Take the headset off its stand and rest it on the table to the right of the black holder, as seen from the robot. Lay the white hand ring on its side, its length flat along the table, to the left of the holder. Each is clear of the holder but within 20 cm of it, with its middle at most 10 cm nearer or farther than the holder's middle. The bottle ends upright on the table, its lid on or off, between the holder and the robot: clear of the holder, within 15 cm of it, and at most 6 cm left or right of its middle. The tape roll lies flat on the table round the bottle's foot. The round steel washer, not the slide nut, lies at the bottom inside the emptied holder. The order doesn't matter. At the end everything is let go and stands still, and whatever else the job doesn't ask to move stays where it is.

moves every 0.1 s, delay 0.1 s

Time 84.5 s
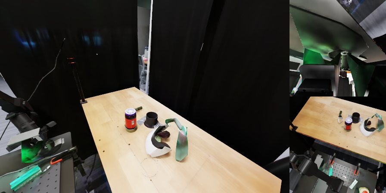C528 R371628336554581478529507595014

R499501495
R499502495
R499501496
R500501498
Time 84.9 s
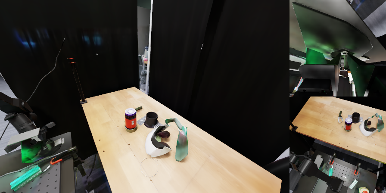C528 R371628334554581477530507595014

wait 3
R499501498
R499501498
R499501497
R498501498
R499499498
R499498498
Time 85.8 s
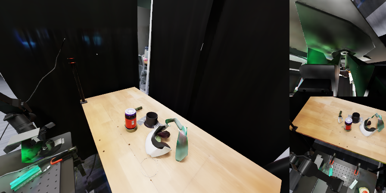C528 R371628334554581477530507595014

R499497499
R499496500
R500497501503497501500
R500498502506494501500
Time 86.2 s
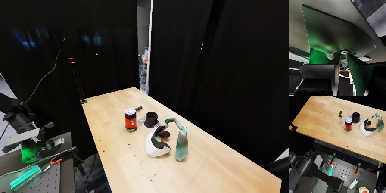C528 R370627333553582477530508595014

R500499503508493501500
R500500503508493502500
R501500502505496501506
R500500501501498500506
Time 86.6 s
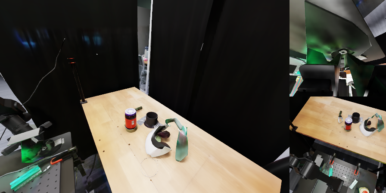C528 R370627334553584488522500597014

R500500501500500500511
R500500500500500500508
R501500500500500500505
hold
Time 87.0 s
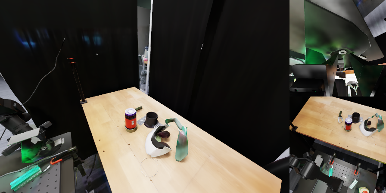C528 R370627334553584490520499598027

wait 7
R500500499
R501501499
R502502499
R501503499
R501503499
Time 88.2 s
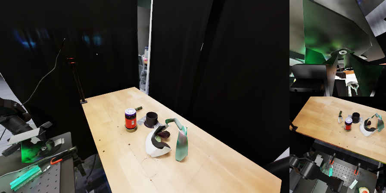C528 R371627334552585490521498598027

R500503500
R500502500
R500502500
hold
